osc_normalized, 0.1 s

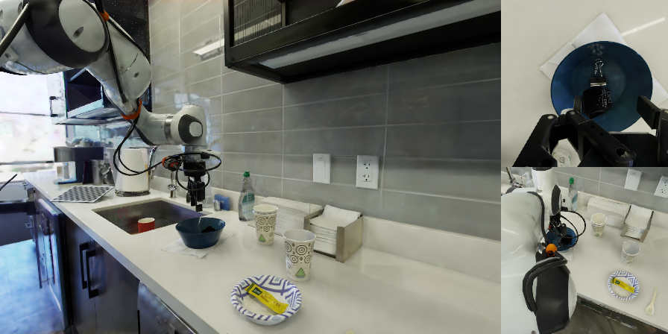R 597 275 134, 1 1 -100, 36 93 1, 68. Camera 107 -435 359, 73 67 -10, 68 -74 0

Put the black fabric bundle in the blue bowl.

[-0.063, 0.006, 0.054, 0.000, 0.000, 0.000, -0.67]
